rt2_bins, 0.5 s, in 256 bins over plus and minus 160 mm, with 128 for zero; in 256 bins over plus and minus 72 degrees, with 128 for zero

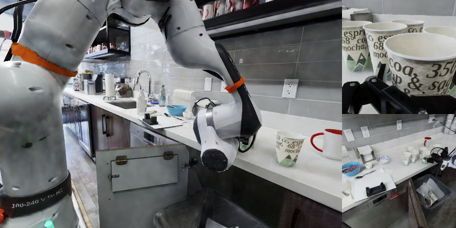R 671 -78 73, 92 38 -5, 38 -92 0, 88. Camera 4 -441 297, 63 75 -21, 77 -64 3

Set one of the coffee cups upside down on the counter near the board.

0 128 128 129 129 127 128 37
